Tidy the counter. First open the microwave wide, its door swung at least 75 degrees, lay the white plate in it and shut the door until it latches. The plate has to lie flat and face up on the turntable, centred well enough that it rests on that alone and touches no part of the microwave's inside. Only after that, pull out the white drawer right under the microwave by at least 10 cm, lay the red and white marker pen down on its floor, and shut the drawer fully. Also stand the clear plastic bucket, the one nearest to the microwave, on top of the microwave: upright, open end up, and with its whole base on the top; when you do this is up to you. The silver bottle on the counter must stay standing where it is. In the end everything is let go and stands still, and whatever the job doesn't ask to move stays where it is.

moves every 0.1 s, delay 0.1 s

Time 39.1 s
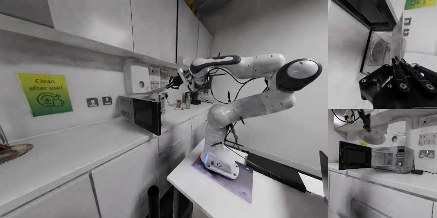C514 R508507458415549520453413514006e644493363

R510532527504484507495
R502540527504483506495
R494545525504483506495e512500562
R488548523503484505495e506498566
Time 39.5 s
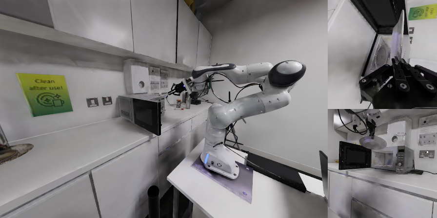C514 R510523463411546504454411505006e649494376

R486540522503487505495
R487530522503490505495
R490514522503494505495
R493503521503497504495
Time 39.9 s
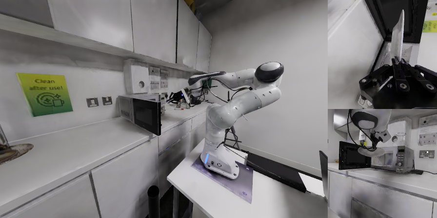C514 R507540465411545489455411498006e649493391

R496493519503500504495
R499487517503501504495
R500484515503502504495
R500483514503503504495
